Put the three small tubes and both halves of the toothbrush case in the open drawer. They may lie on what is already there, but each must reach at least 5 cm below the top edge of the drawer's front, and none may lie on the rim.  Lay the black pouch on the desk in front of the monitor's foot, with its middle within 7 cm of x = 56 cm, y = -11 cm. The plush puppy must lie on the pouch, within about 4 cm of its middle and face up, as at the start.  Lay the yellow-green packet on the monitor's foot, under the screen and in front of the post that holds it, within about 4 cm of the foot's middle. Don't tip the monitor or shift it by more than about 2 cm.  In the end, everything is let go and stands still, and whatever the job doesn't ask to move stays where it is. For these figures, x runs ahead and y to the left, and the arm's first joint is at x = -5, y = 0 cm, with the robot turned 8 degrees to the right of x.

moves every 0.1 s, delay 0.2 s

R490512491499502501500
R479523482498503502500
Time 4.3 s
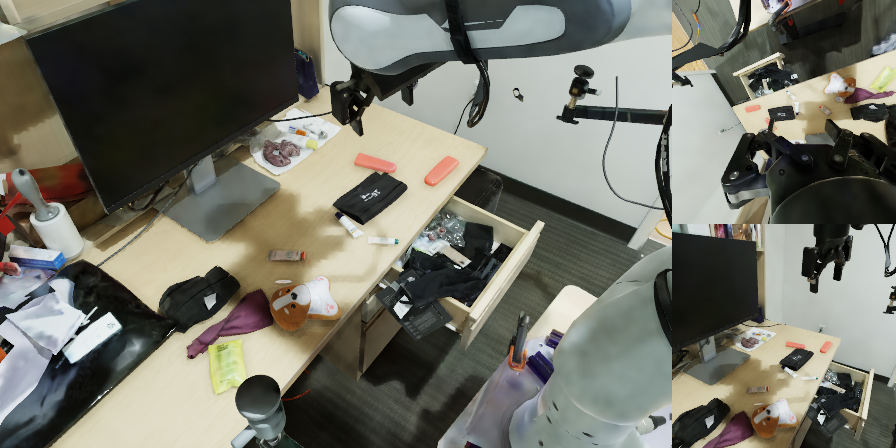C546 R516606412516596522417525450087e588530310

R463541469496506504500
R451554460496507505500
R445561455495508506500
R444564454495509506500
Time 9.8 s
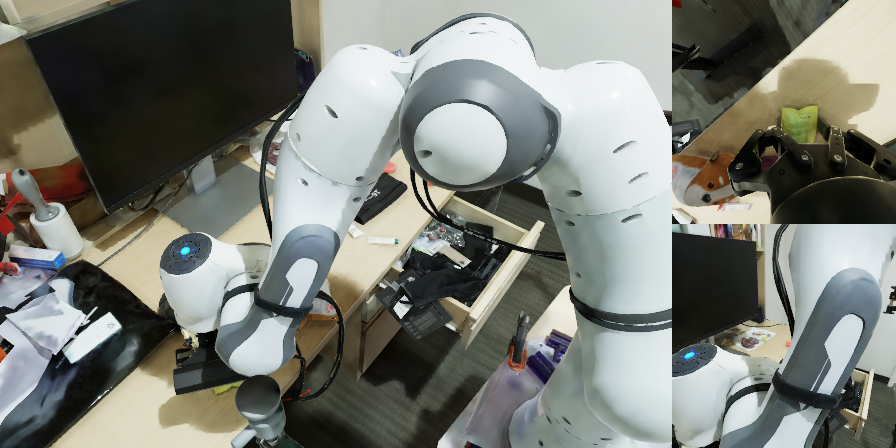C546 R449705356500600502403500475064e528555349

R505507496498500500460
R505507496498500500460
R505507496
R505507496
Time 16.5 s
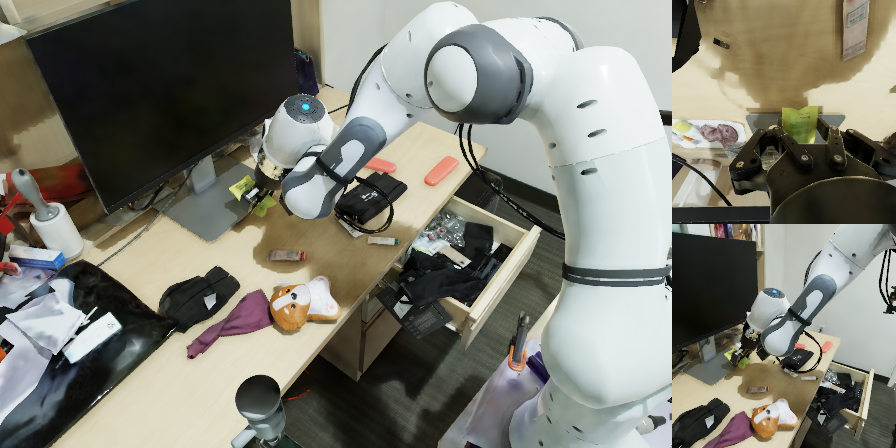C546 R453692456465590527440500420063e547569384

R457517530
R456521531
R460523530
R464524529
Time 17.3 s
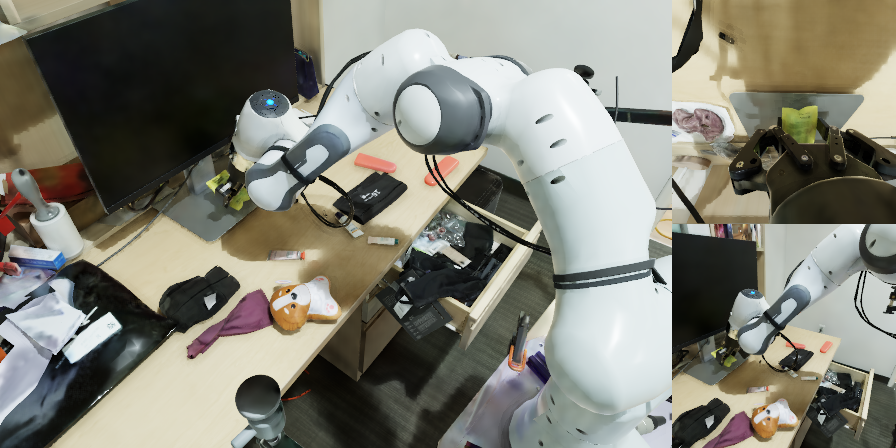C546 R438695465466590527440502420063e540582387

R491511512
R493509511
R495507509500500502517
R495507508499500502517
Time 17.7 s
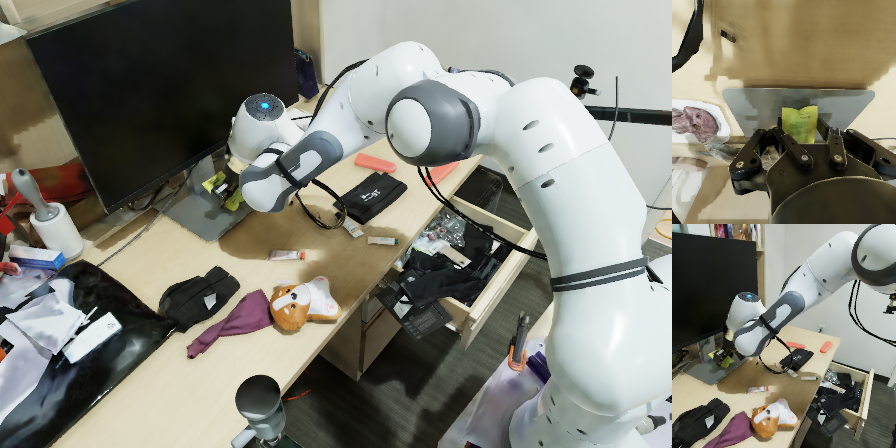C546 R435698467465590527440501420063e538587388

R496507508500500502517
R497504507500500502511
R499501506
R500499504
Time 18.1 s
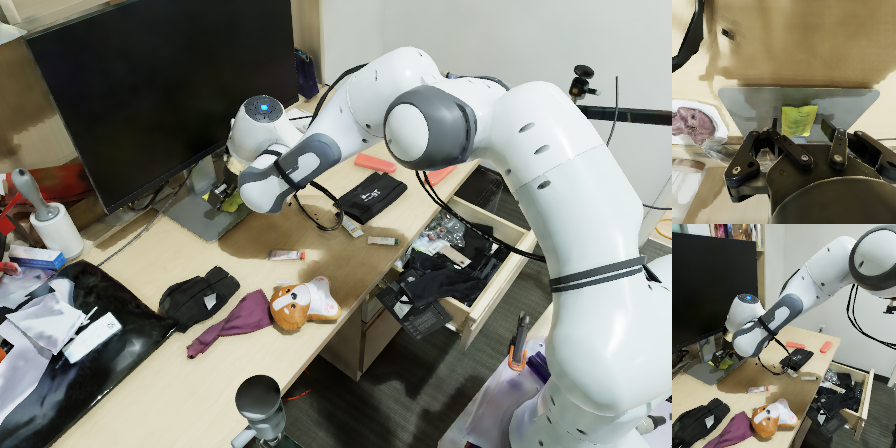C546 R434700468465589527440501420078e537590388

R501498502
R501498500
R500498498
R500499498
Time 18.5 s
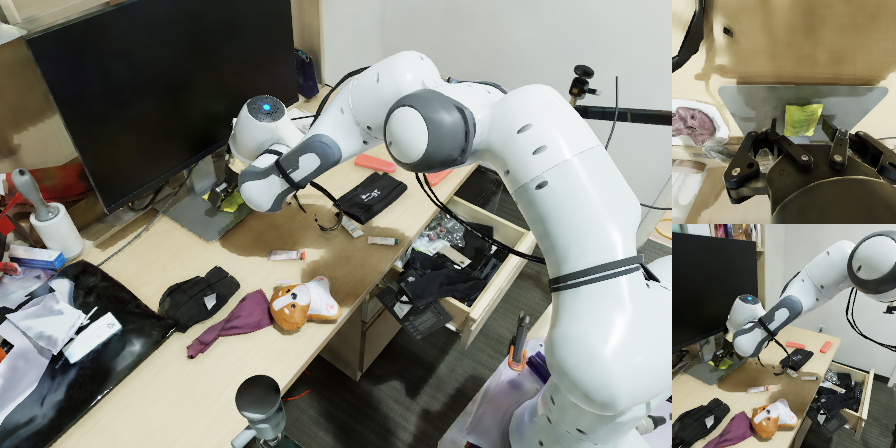C546 R434700470463589527440500420080e538592389

R501499498
R502500499
R502500499
R502500499
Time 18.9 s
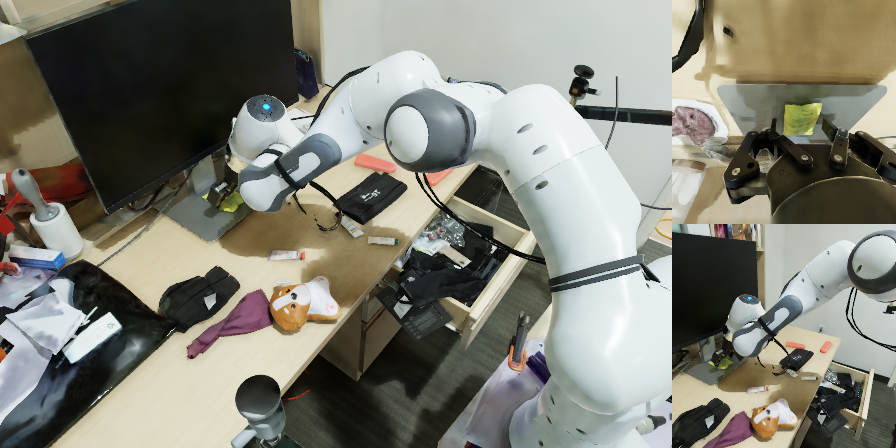C546 R433700470463589527440500420080e538592389

R502500499
R502500499
R502500499
R502500499
R502500499
hold
hold
R501498500
R501498500
R501498500
R501498500
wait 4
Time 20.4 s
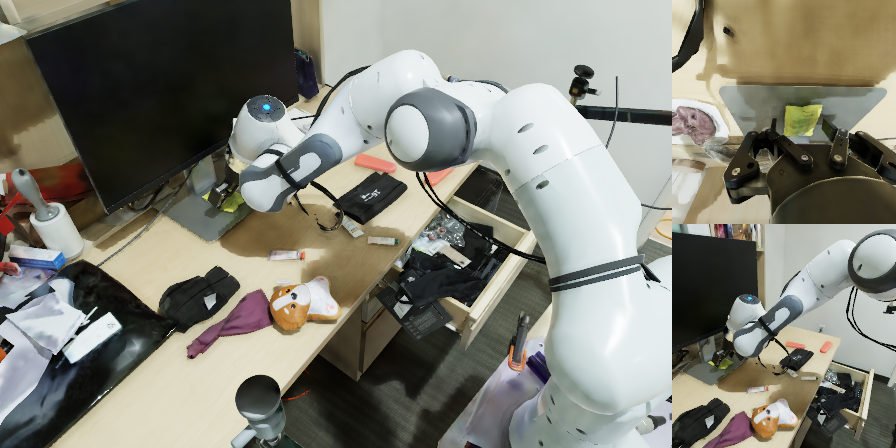C546 R434700470464589527441500419080e538592389

hold
hold
R512490490499501499465
R525479481499501499465
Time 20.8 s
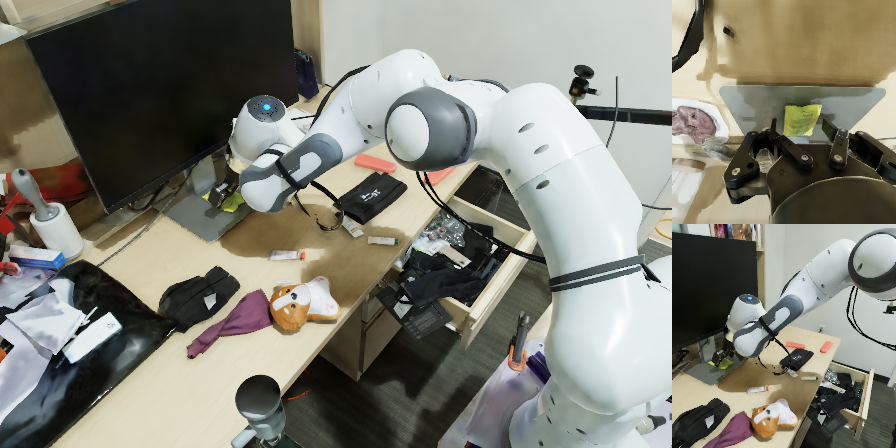C546 R434700470464589527441500419080e538591389

R548473467492500489469
R567470456484499478478
R585474453485494477487
R592477453488488482500
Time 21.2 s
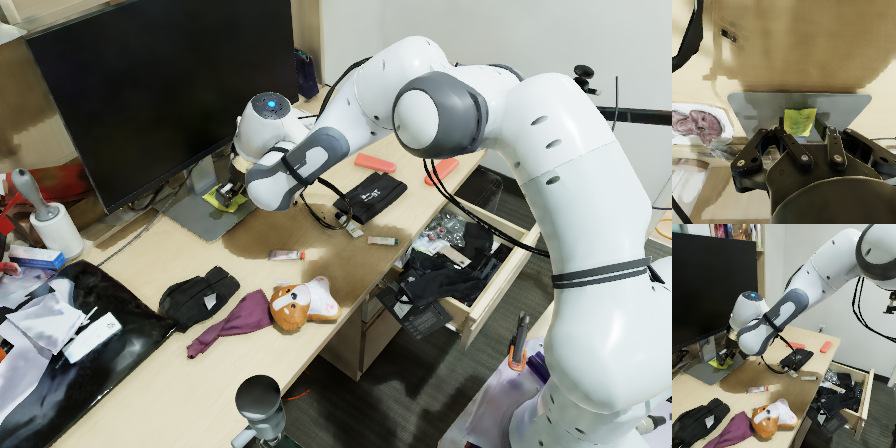C546 R438697467465590527440500420058e540585388

R598486455491484487500
R602495456492481489500
R602497458492480490500
R597495459493480492500
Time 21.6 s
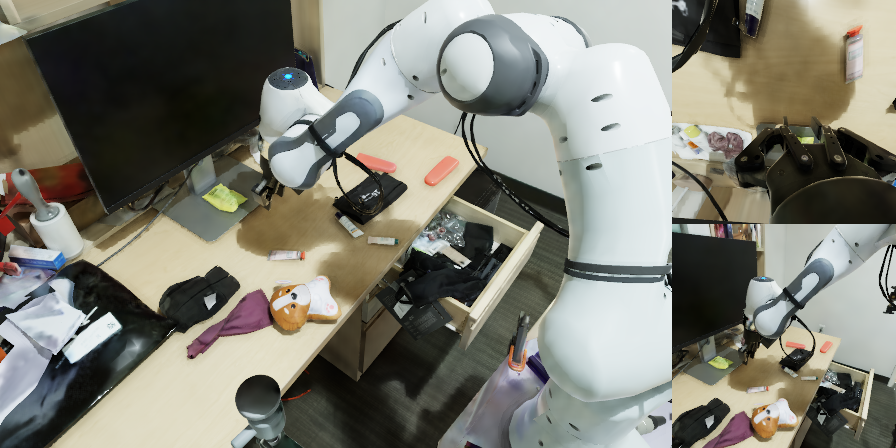C546 R466691456484598514448504415045e553566385

R593492461494480493500
R590490463495480493500
R583489467495480494500
R577489470496481495500
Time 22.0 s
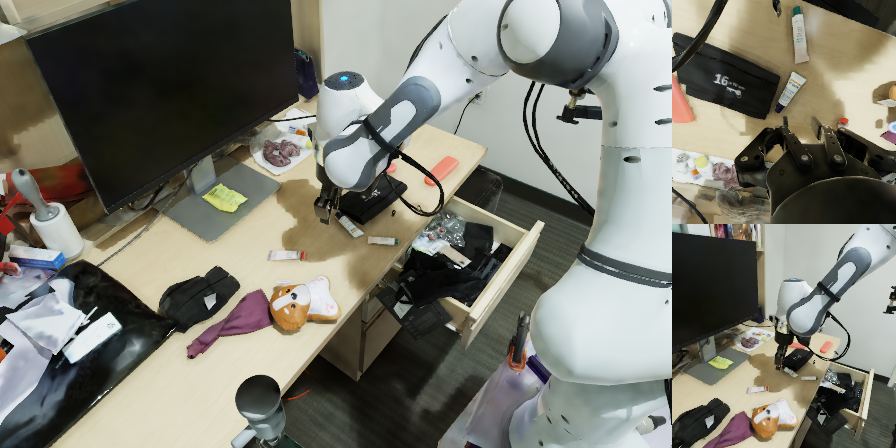C546 R498693447493600506465503407045e567555380

R557488477497484496500
R540489482498487498500
R515489490499491500500
R499489496499494502500
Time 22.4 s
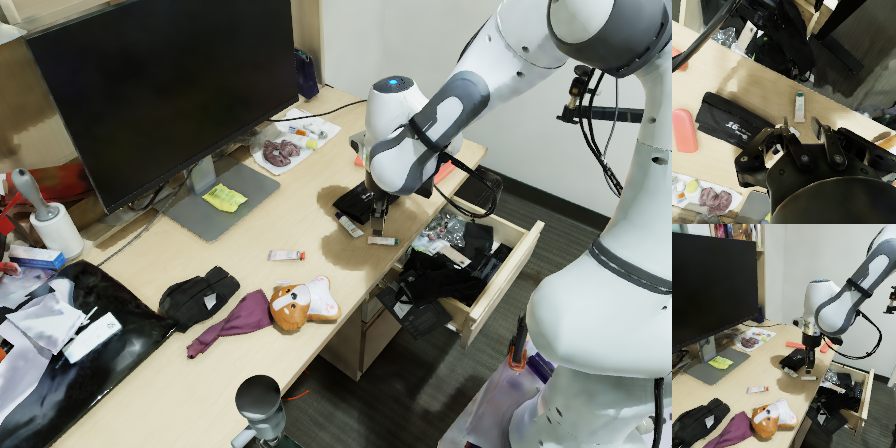C546 R524693438501600501480501402045e576547373

R489490501500496503500
R486491503500497503500
R487492505500497503500
R487492505500497503500
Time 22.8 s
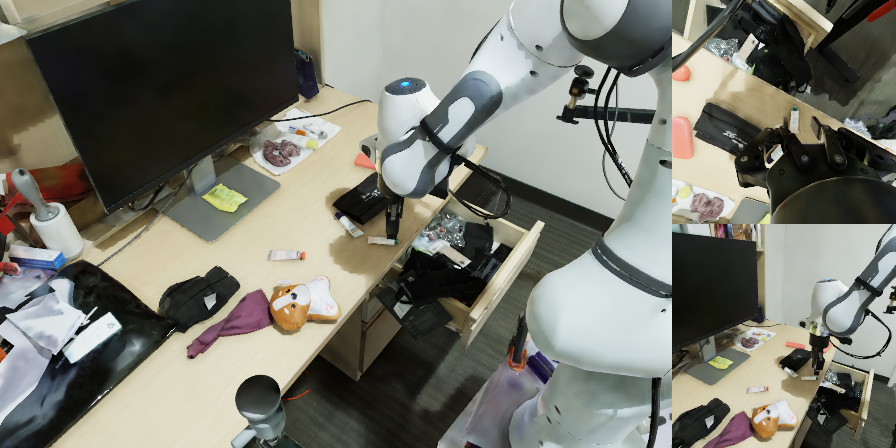C546 R529692435503600500484501401045e577544370

R489493506500498503500
R492495506
R496497506
R498500504
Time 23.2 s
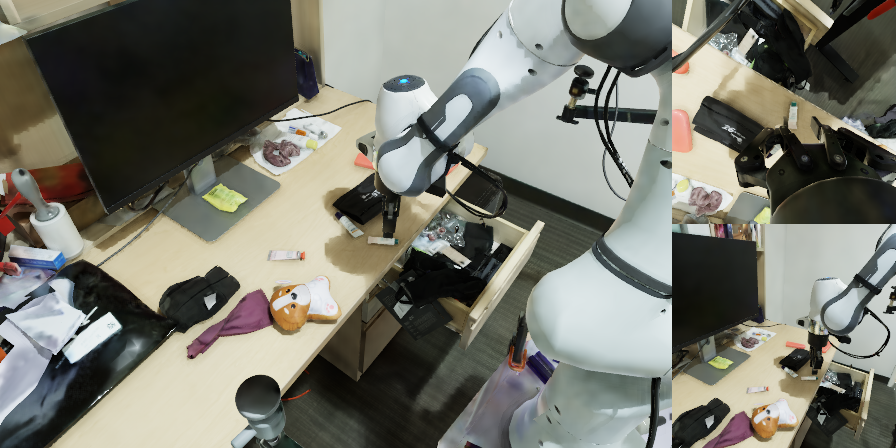C546 R527691435501600500486500401045e577544370

R499501502
R499502501
R499503500
R499503500
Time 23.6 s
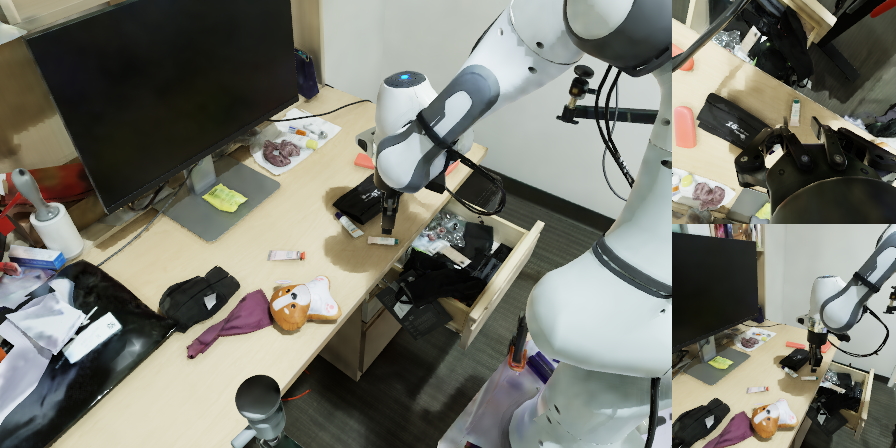C546 R526690436500600501486501401045e577544370

R499503499
R499503500
R499502500
hold
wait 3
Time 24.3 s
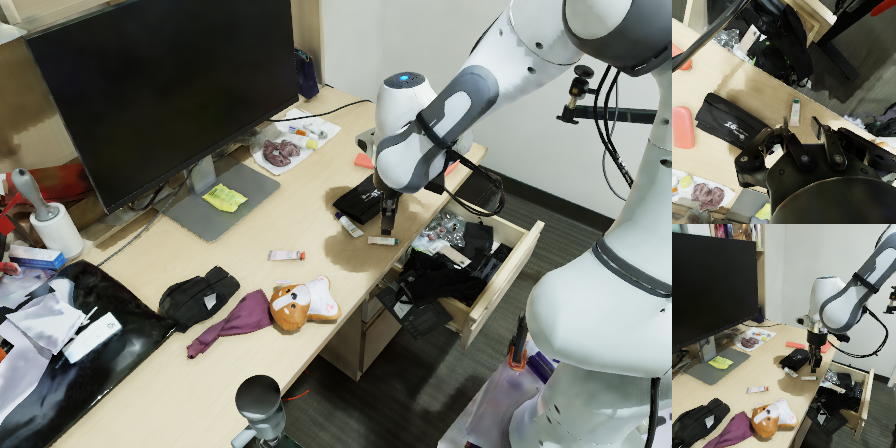C546 R525690436500600500486500401045e577544370

hold
R499514500500502499500
R498528501500505499500
R498534501500505499500
R497536503501503500500
R496529504
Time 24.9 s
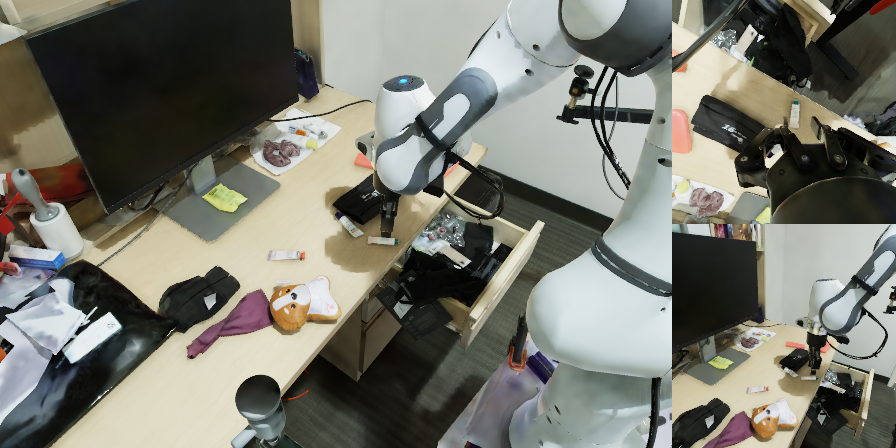C546 R526693436500600499484499401045e577546372

R497522505
R497514506503501500500
R497509506503501500500
R498505505503501500500
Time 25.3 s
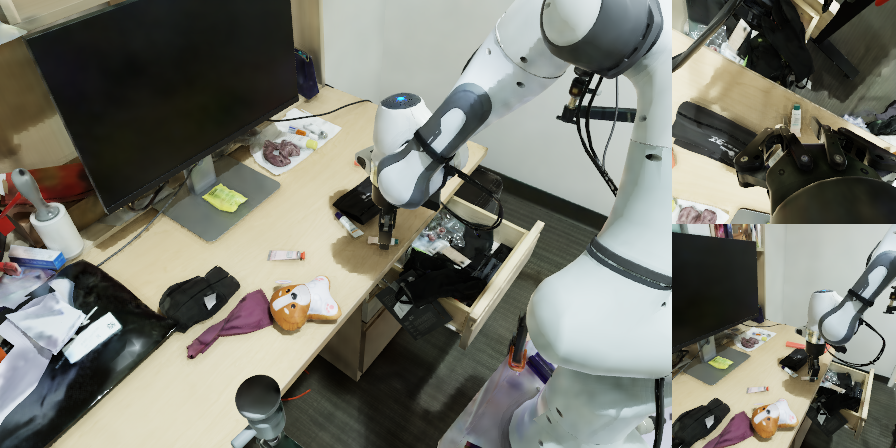C546 R525701435500600497483497402045e576550378

R498503505503501500500
R499502504504501499500
R499502504504501499500
R499502503503500499500
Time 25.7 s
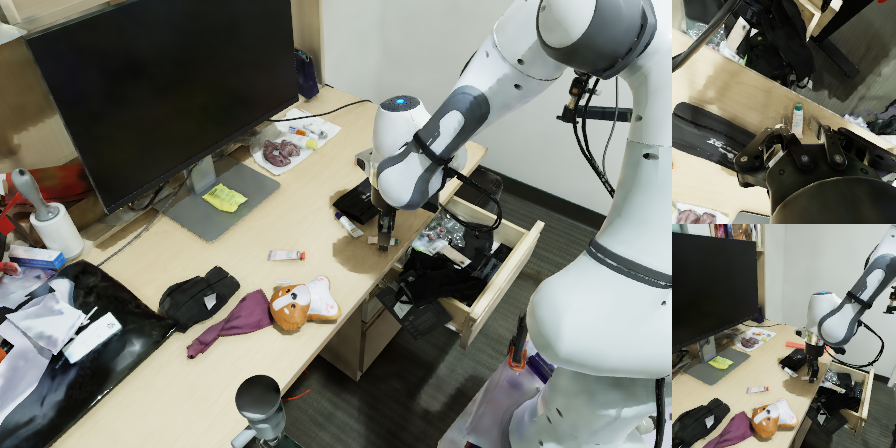C546 R525703436500600497482497402045e576552379

R499501502
R499501501502500500460
R500501501501500500460
R501501500500500500460
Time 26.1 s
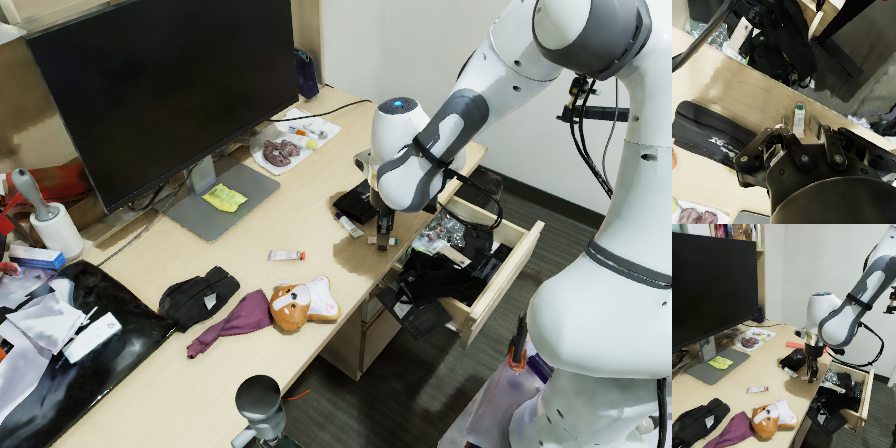C546 R525703437500600499482499402045e575552379

R501500499500500500468
R501500499500500500477
R500500499500500500481
R500482499500500500481
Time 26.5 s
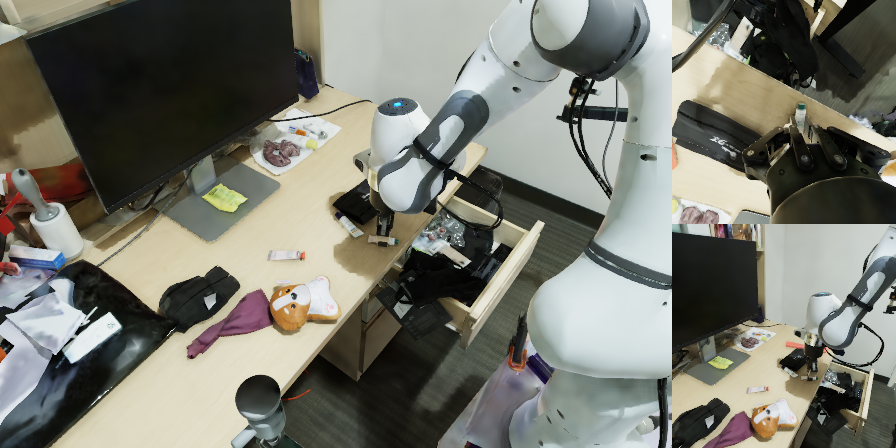C546 R525703437500600500482500402019e575552379

R500465499500500500481
R501455499
R504450497
R508461493
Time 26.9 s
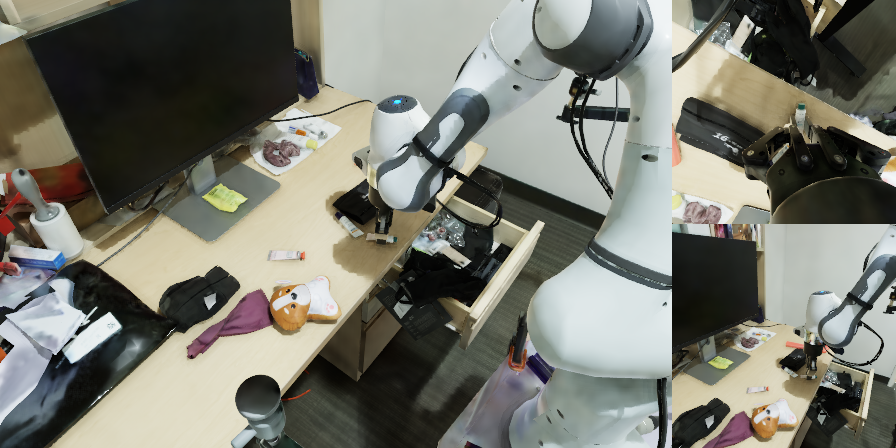C546 R523701438499600501481501402019e575551378

R510475489
R510486487497499499490
R509493487497499499490
R508494489497499499490
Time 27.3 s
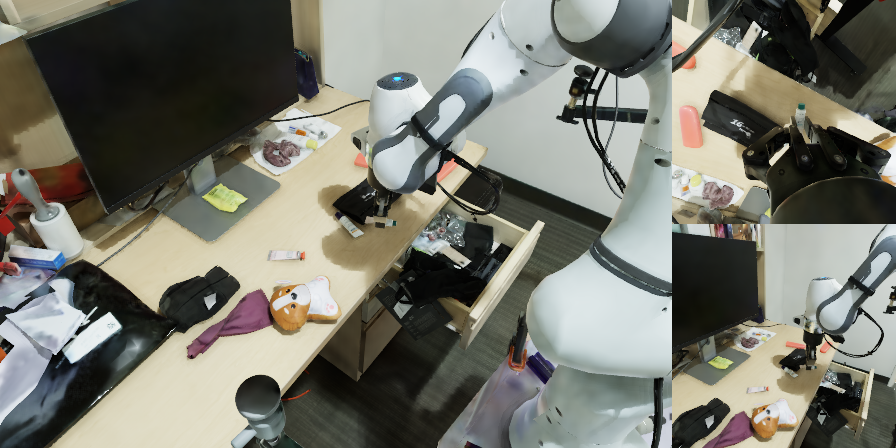C546 R523691440500600503481503402019e576546372

R507494490497499499490
R505493492
R504493495
R502495498
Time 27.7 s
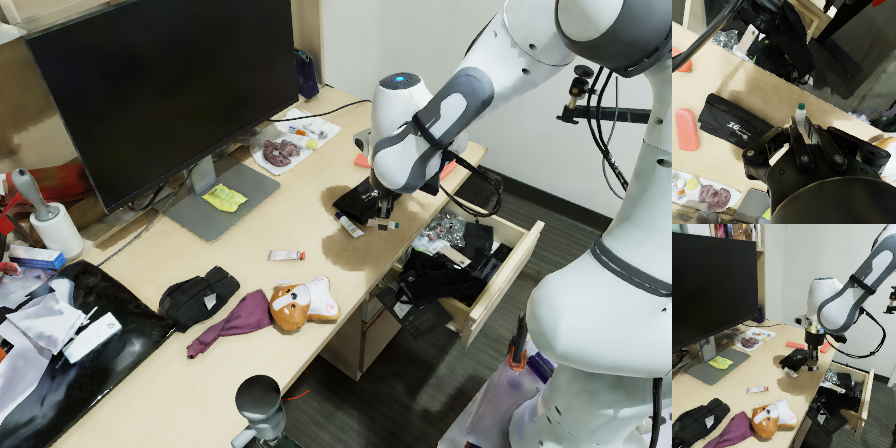C546 R524691438500600501481501402019e576545371

R501498499
hold
hold
R499502501
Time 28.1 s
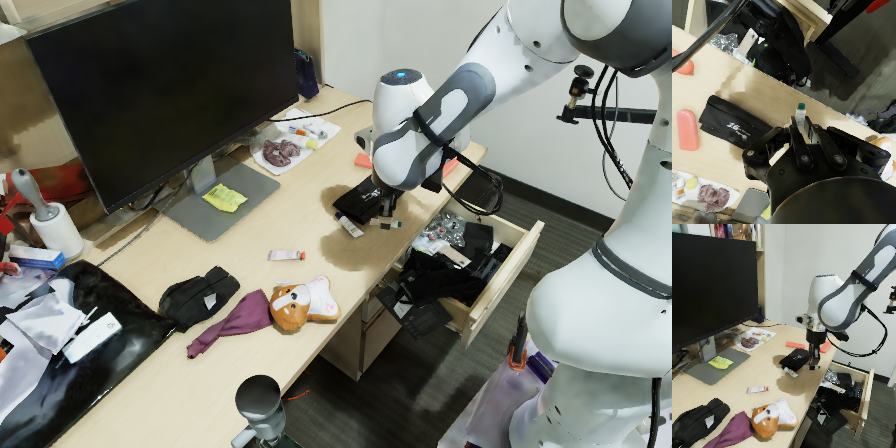C546 R525689437501600500482500402019e577544369

R499502501
R499501502
R499501502
R499501502
R499501502
R498501501
R498501501
R498501501
R498501501
R498501501
R498501501
R498501501
R515502507500504501490
R532502513500509501490
R558503521500515501490
R577503527501520500490
R587504529501521500490
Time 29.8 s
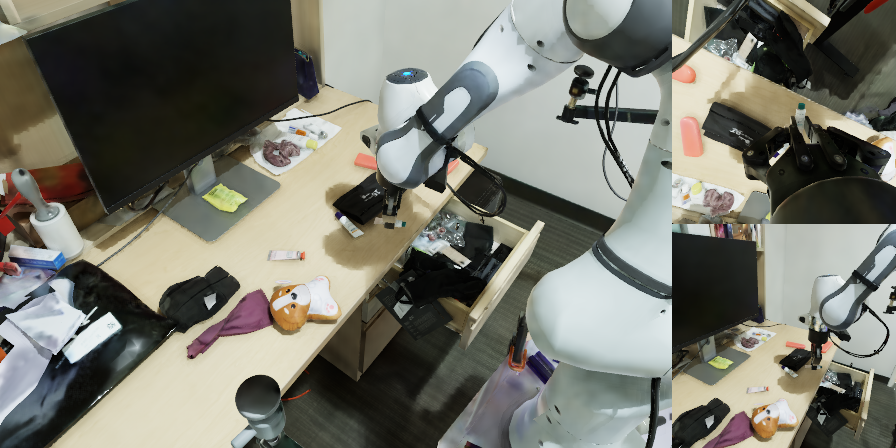C546 R529689438500600499476499403019e578544369

R589504529502521500490
R585510528502522501490
R581517529502523501490
R568537529501519501490
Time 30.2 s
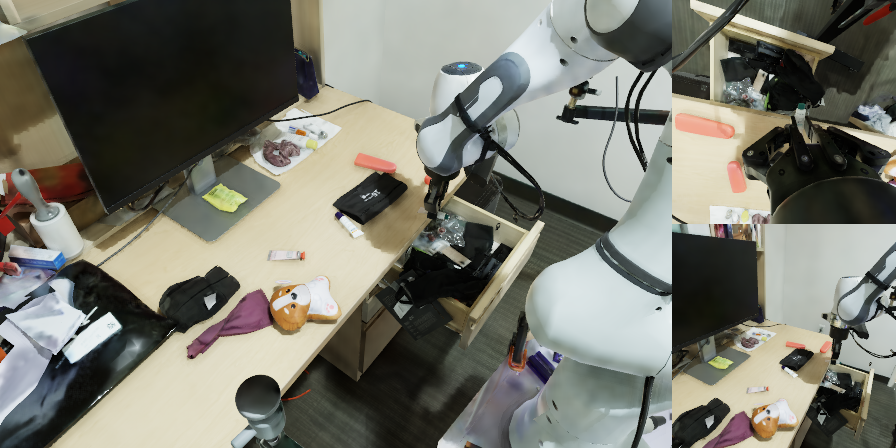C546 R556691447501600499455499411019e585544370

R557555530501515501490
R539575528501509501490
R527589528501505501490
R526593530
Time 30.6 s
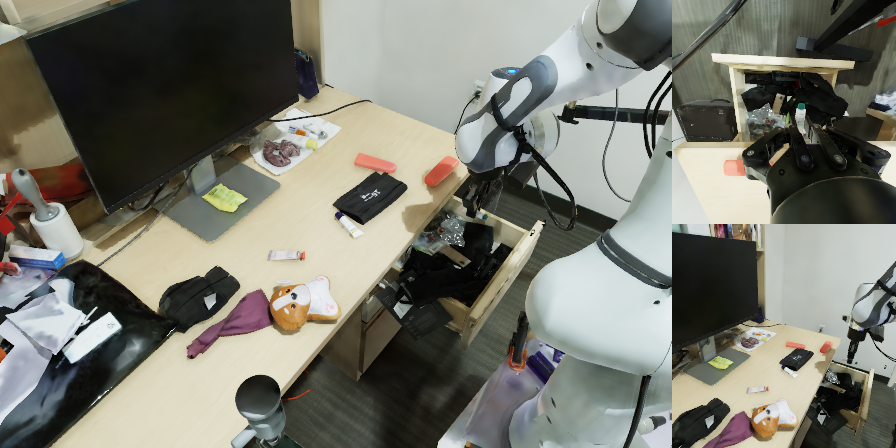C546 R579699453500600499439500421019e592550376

R529593534
R536583538
R542574541502499498490
R536561536502498498490
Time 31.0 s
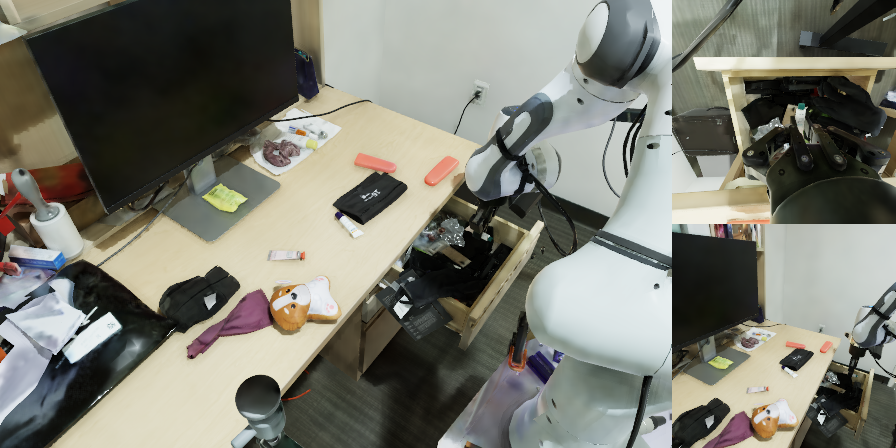C546 R587721458498600498436498424019e598565389

R527551529502497498490
R516542519502497498490
R508535513502497498490
R504523509502497498490
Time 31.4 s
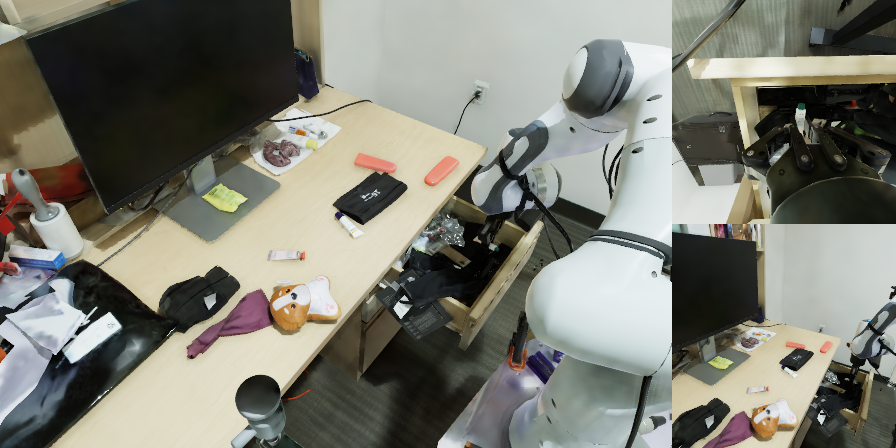C546 R598741466499600499435498424019e603585397

R503514508502497498490
R503507507502497498518
R503503506502497498518
R502502504502497498518
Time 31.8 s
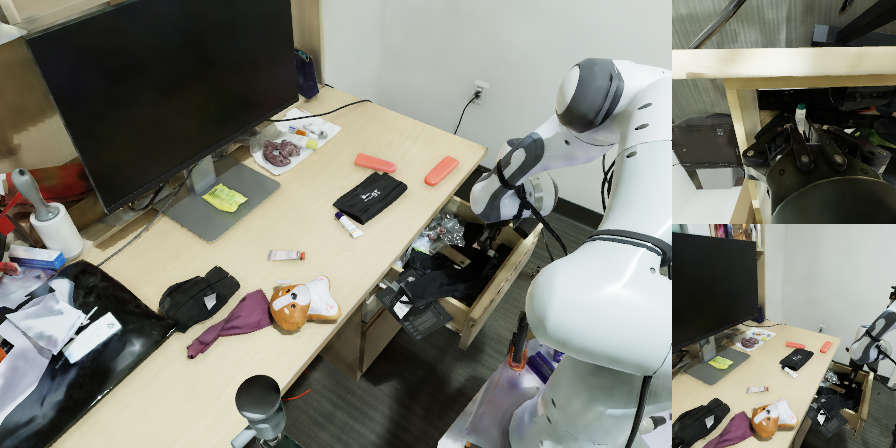C546 R599748468499600499435498424019e604592399

R502502503501497498510
R501502502
R501502501
R501502501
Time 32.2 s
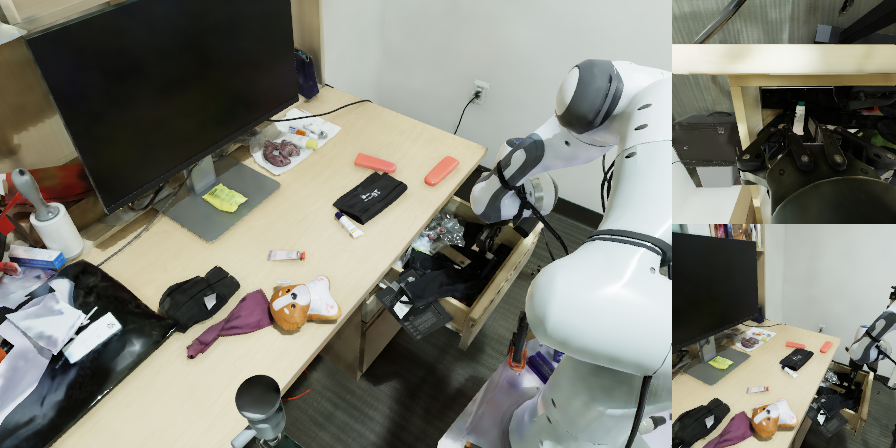C546 R599748469499600499436499423037e604592399

hold
hold
hold
hold
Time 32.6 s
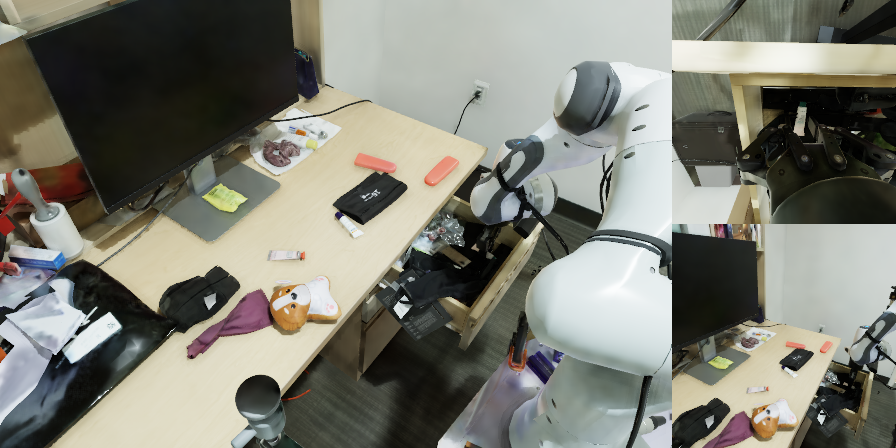C546 R600749469500600500437500422037e603593400

hold
hold
hold
hold
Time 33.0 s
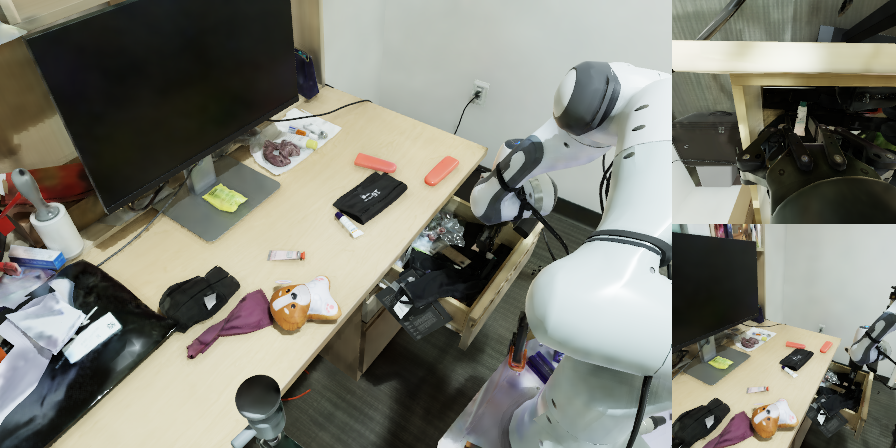C546 R600749469500600500437500422037e603593400

hold
R498482498
R496465497
R480446486
R464430473
R453418460
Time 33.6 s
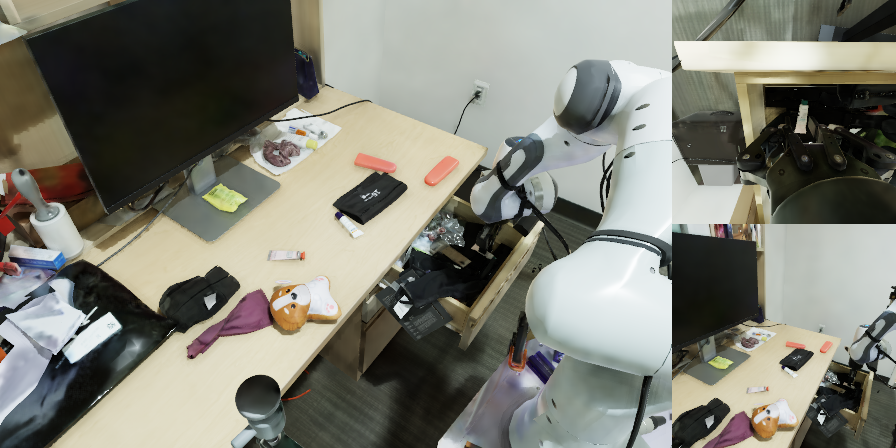C546 R600746471501600501436501423037e602590399

R451412453498501500500
R460405451498502500500
R471401452497504500500
R471403454496506499500
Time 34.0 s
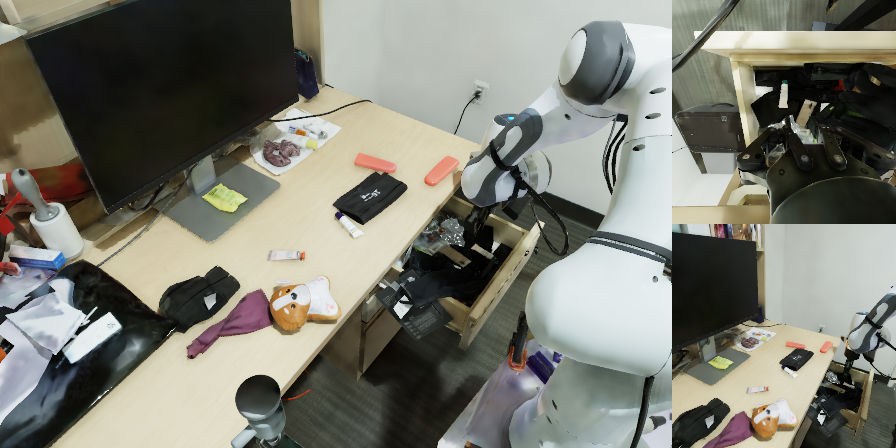C546 R586727467500600503436502423037e597574394

R467407456496508500500
R449425458496508500500
R434443460496508500500
R423465463496507500500
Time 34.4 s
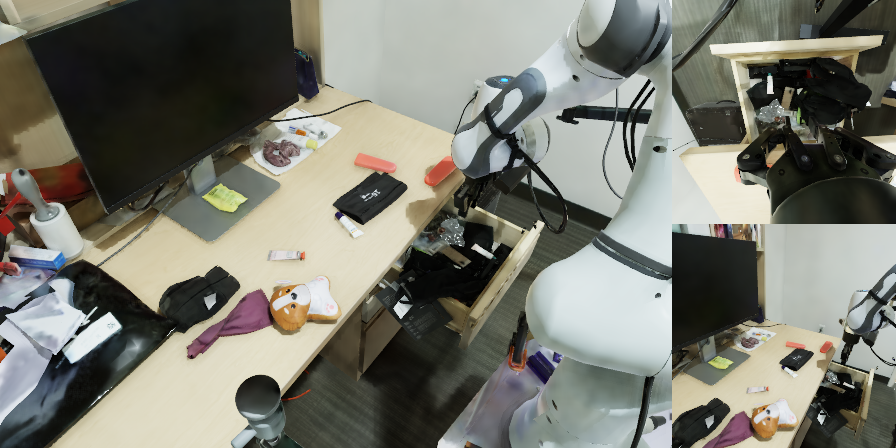C546 R575702462500600503432502427037e591555381

R415480467497506500500
R413490472497506500500
R415495475496506500500
R417496480496506499500
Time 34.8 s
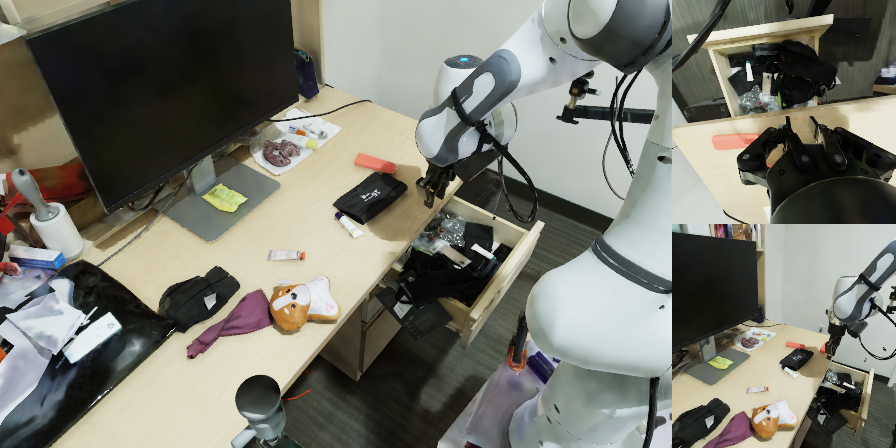C546 R551691456500600503428502431037e582547374

R417497486497506499500
R421499490497506500500
R426502492497506500500
R445504495497505499500
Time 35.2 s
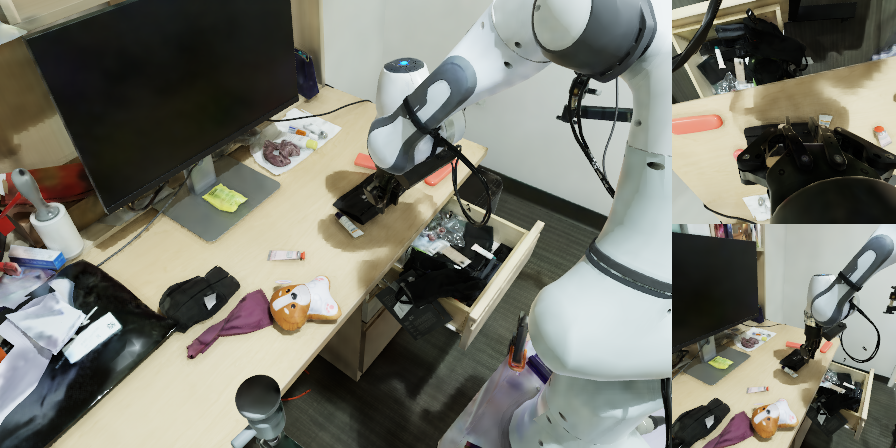C546 R527690450500600503424502435037e572547374

R461505497497503499500
R481504500497502498500
R495503501497501498500
R503502501497500498500
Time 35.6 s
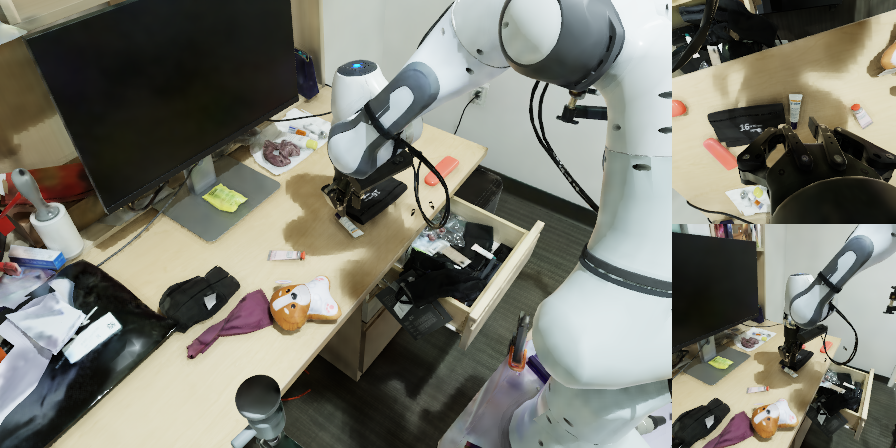C546 R504690448498600502421500439037e564551376

R505501500498500498500
R505500498498500498500
R504500497498499498500
R503499498
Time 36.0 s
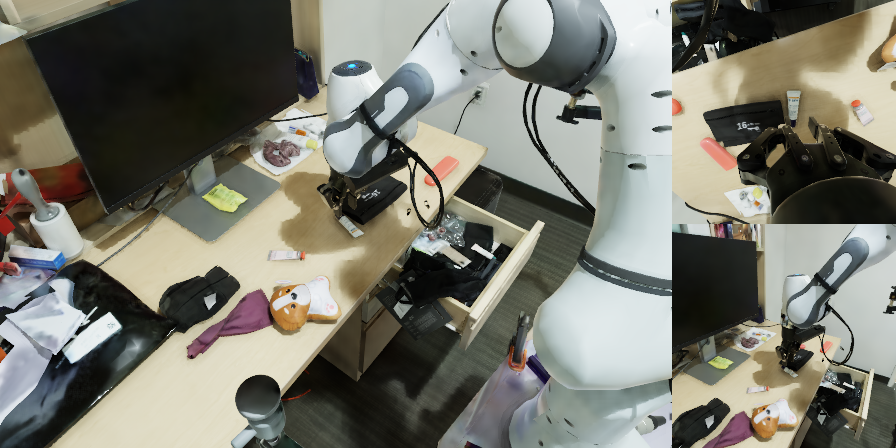C546 R503691449499600502420500440037e563552377

R501499498
hold
hold
hold
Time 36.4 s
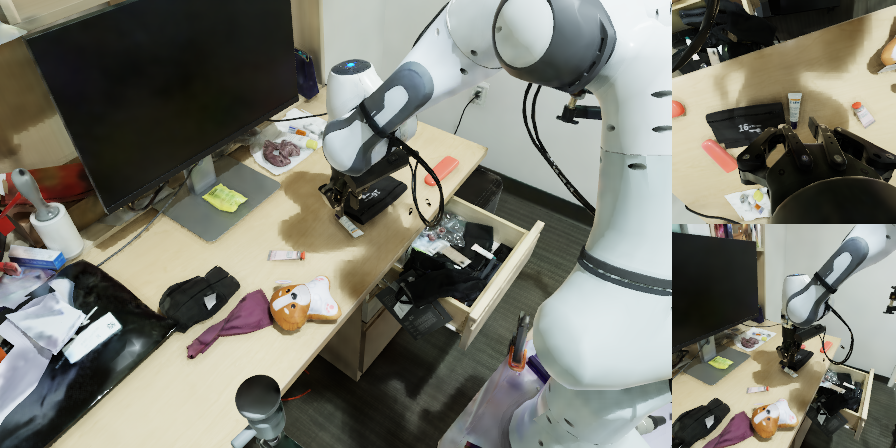C546 R504691449500600501420500440037e563552377

hold
hold
hold
hold
hold
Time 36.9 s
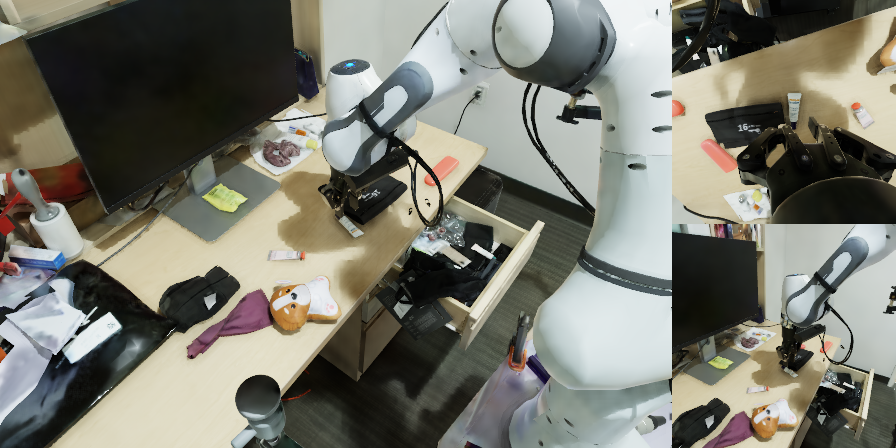C546 R504691448500600500421500439037e563552377

R499514502500498500494
R498528503500496500494
R498534503500496500500
R497536505
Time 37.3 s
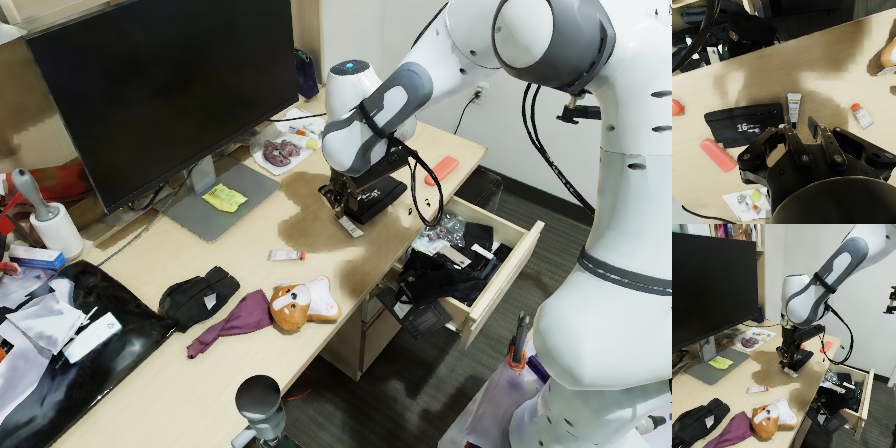C546 R504691448501600500421500438032e563553378

R497530507
R497522508
R497514508
R497509507
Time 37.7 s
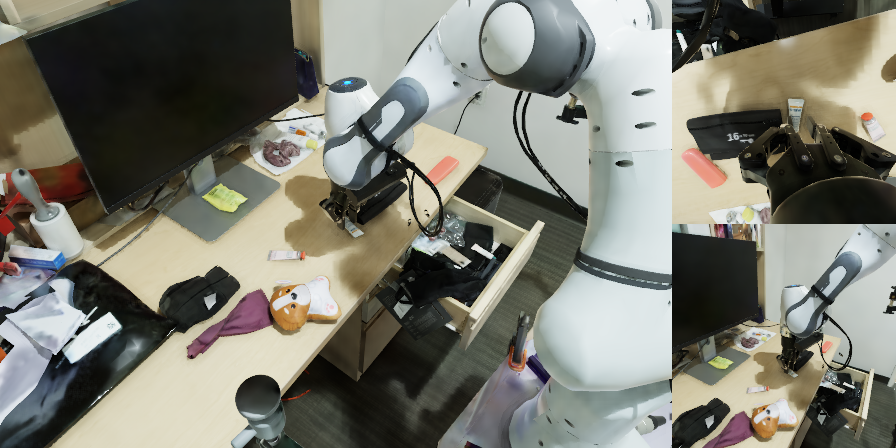C546 R504700447502600498423500436031e562557381

R497505507
R498504506
R498503506
R498503505
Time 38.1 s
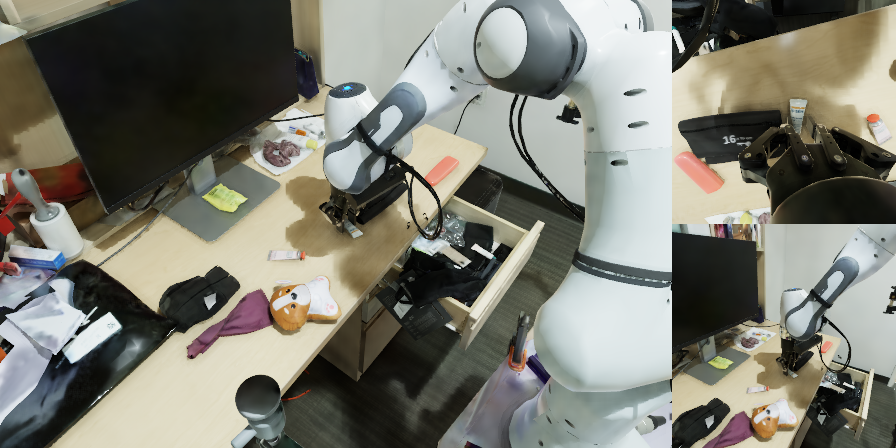C546 R504703448501600498423500436031e561559383

R498503505
R499503505
R499503504502500501469
R500503502501501501469
R500502501500501500473
R500501500500501500482
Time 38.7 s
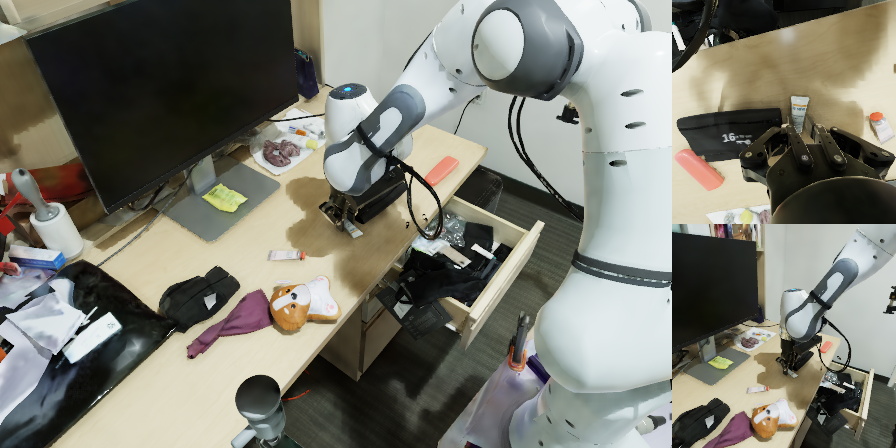C546 R504703449500600500424500435023e561560383

R500501499500501500483
R500501499500501500483
R500483499500501500483
R500466499
R500455499
R501449497
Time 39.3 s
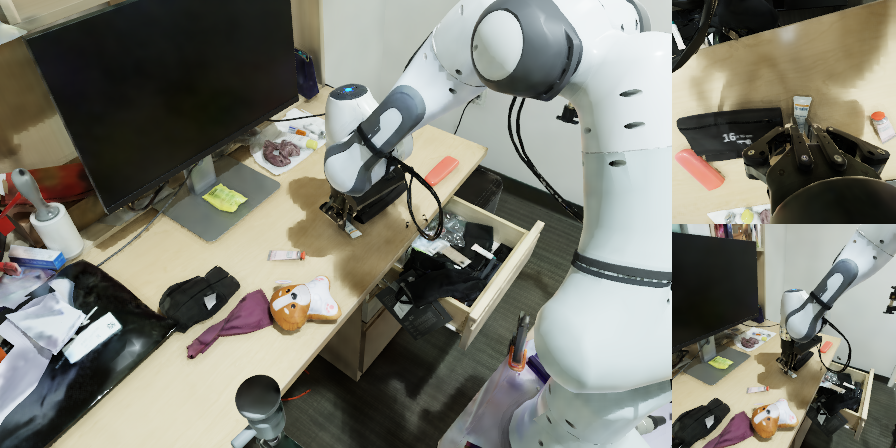C546 R504703449500600500424500436017e561559383

R503459493
R506472490497500500490
R507484488496500500490
R508491487496500500490
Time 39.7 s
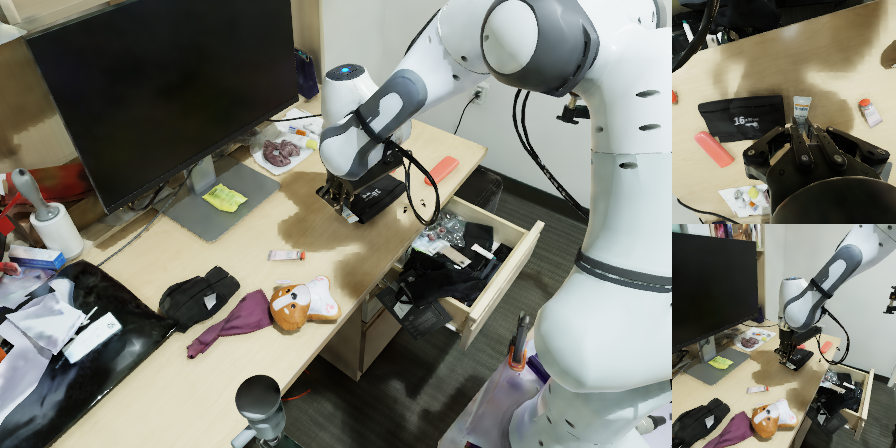C546 R502694452500600503423502436017e561555380

R508493487496499500490
R507492487496499500490
R506491490497499500490
R504492493
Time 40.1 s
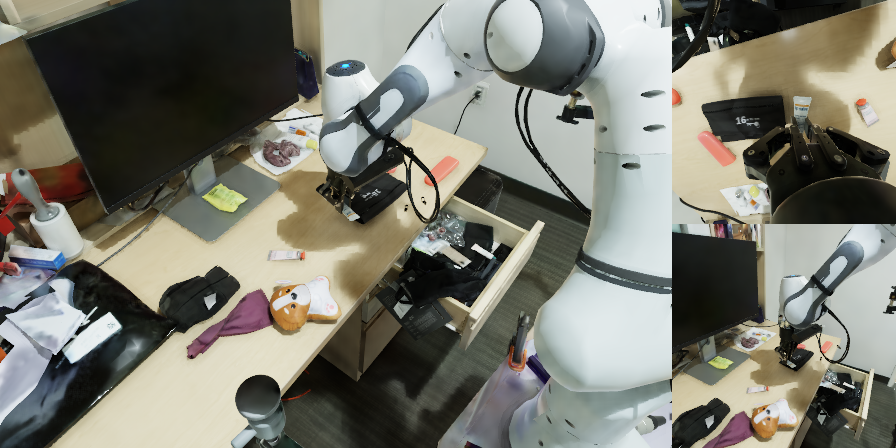C546 R502692451500600502423502436017e562554378

R502494496
R501497498
hold
hold
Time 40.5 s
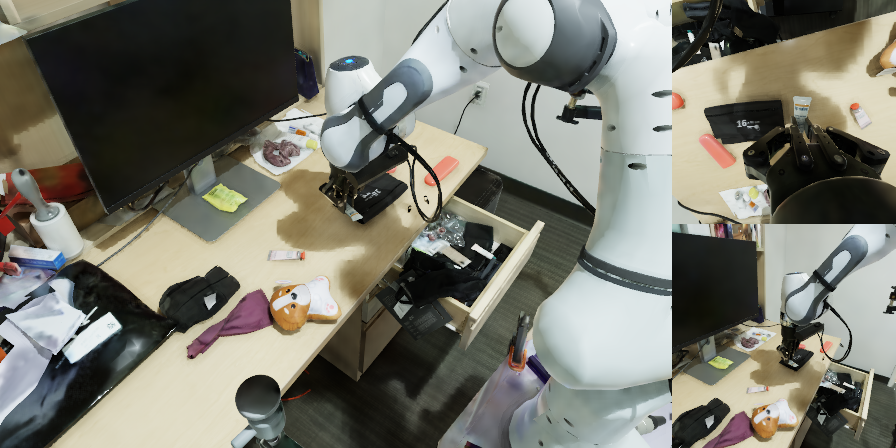C546 R504689449500600500423500436017e563552377

R499502501
R499502502
R499502502
R499502502
R499502502
R499502502
R499502502
R499502502
R499502502
R499502502
R499502502
R499501502
R499501503
R498500503
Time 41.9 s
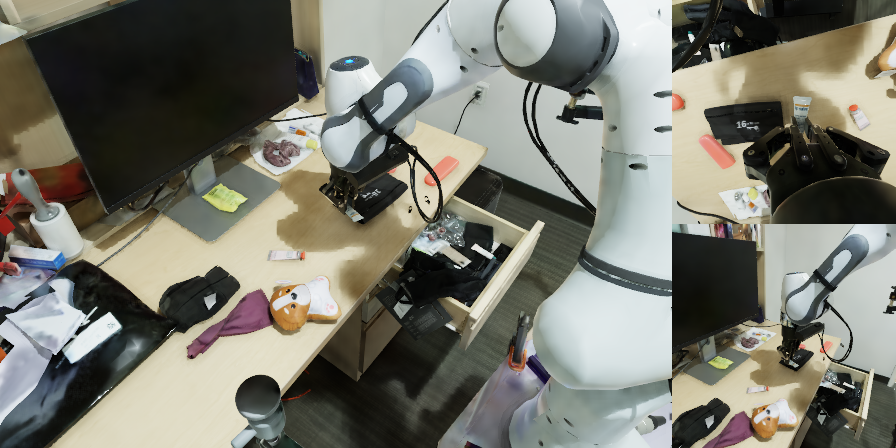C546 R504689448500600500424500436017e563552377

R498500503
R498500502
hold
hold
hold
